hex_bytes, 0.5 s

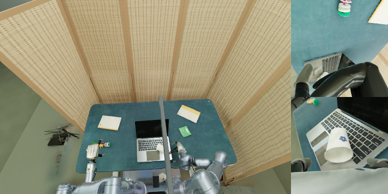R 189 1188 397, -80 58 17, 45 39 80, 96, tips -15 70 134, -26 158 142, -33 74 91, -46 78 77, -59 77 63. L -359 1077 369, 52 73 44, -20 -40 90, 96, tips 8 79 128, 13 166 132, 34 86 85, 42 90 62, 55 91 47. Camera 1272, -2 78 63, 100 2 0

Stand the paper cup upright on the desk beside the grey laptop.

8237EFA1C8118058002BC8088487E07F27B0815800800800800800800800800800800800800800800800000800800800800800800800800800800800800800800800
